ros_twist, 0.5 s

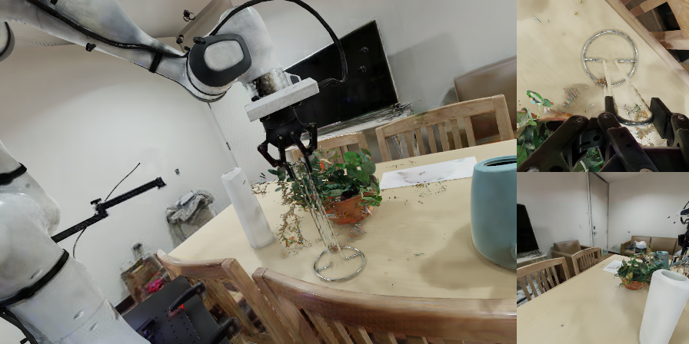R 496 -117 260, 0 0 -100, -84 55 0, 36. Camera 161 -553 418, 47 86 -21, 76 -51 -40

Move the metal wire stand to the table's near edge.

twist: {linear: {x: 0.000, y: 0.000, z: 0.001}, angular: {x: 0.00, y: 0.00, z: 0.00}}
gripper: {position: 0.000}
